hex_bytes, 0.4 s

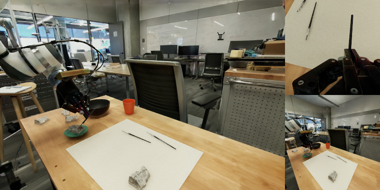R -243 263 548, 61 72 -32, -46 0 -89, 4. Camera 387, -1 31 95, 100 2 0

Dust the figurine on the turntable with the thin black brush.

8C47F675F81C8367E5FF1
